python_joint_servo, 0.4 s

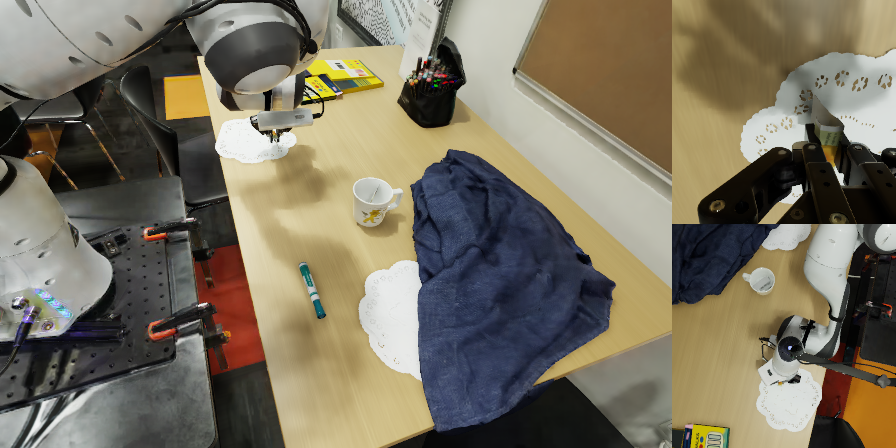R joints -10 65 48 -108 -70 152 -9, 462 438 35, 2 29 -96, -100 6 -1, 15. Camera 252 -468 650, 30 62 -72, 93 -36 8
arm.servo_j([-0.176, 1.138, 0.834, -1.884, -1.220, 2.650, -0.156])
arm.gripper.move(0.015)

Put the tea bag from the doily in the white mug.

arm.servo_j([-0.276, 1.103, 0.856, -1.908, -1.146, 2.551, -0.263])
arm.gripper.move(0.000)
